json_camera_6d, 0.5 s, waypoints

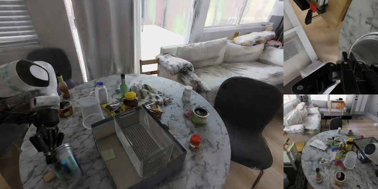R -298 214 481, 25 94 -24, 15 21 97, 7. Camera 583, 1 -82 -57
{"arm": {"position": [-0.298, 0.214, 0.481], "rotation": [-0.957, 0.274, 0.091, 0.151, 0.208, 0.966], "gripper": 0.007}}

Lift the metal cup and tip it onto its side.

{"arm": {"position": [-0.298, 0.255, 0.474], "rotation": [-0.863, 0.403, 0.306, 0.416, 0.222, 0.882], "gripper": 0.005}}
